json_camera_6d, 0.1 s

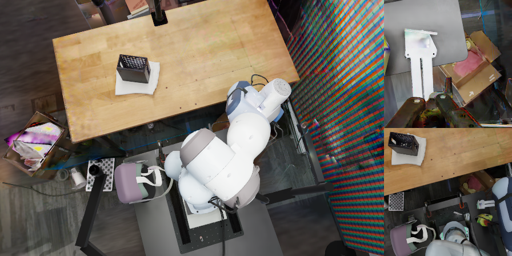R 242 -47 1334, -19 26 95, -7 -96 25, 59. Camera 1422, 0 -26 -97
{"arm": {"position": [0.242, -0.047, 1.334], "rotation": [-0.979, 0.020, -0.204, -0.073, -0.964, 0.255], "gripper": 0.059}}

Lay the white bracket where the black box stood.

{"arm": {"position": [0.280, -0.017, 1.334], "rotation": [-0.979, 0.057, -0.196, -0.107, -0.961, 0.256], "gripper": 0.058}}
